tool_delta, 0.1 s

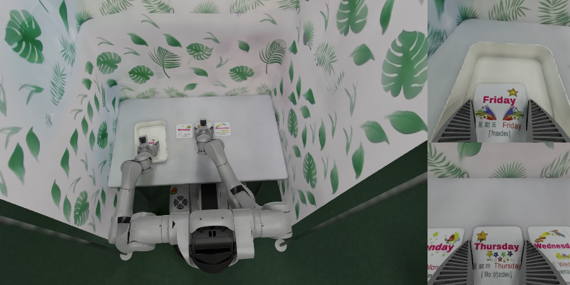R -53 1331 799, -3 72 70, 100 0 5, 92. L -370 1331 688, -16 74 66, 97 0 23, 94. Camera 1351, 0 88 47, 100 -1 0

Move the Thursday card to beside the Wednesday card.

R508501490500500501494 L514497490501501500493
